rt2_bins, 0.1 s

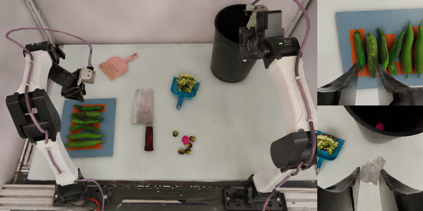R 429 -265 312, 76 3 -65, 7 -100 4, 27. L 352 323 149, -1 -57 -82, -100 0 1, 26. Camera -174 6 968, 51 3 -86, 2 -100 -2

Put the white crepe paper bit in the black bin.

0 138 124 130 129 124 124 203 128 128 128 128 128 128 175
